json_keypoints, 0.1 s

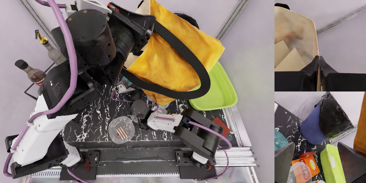R 370 -32 215, 99 -5 12, -12 -67 73, 85. L 324 -41 574, 93 -36 5, -22 -45 87, 4. Camera 28 -13 780, 43 1 -90, -1 -100 -2
{"right": {"points": [251.3, -26.3, 200.7, 376.6, 3.1, 176.3, 364.2, -67.2, 253.0]}, "left": {"points": [211.9, 1.7, 568.0, 321.1, -46.7, 584.6, 326.3, -36.0, 563.7]}}

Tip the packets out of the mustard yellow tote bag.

{"right": {"points": [245.8, 2.4, 185.0, 369.9, 31.8, 153.9, 360.8, -41.0, 231.0]}, "left": {"points": [203.9, 11.2, 579.2, 316.4, -28.9, 594.5, 320.3, -19.6, 577.3]}}
